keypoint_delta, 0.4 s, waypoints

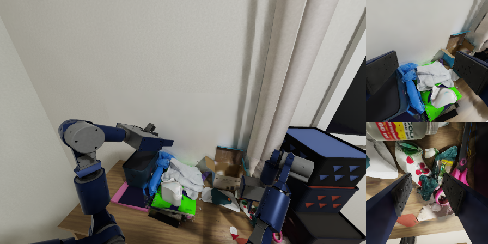R 323 577 342, 5 100 4, 96 -4 -27, 45. L -85 287 458, 53 50 69, 79 1 -61, 85. Base. Camera 621, 0 41 91, 100 -1 0

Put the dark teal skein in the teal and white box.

R503531502506499499497500501 L500500500503500497496500502
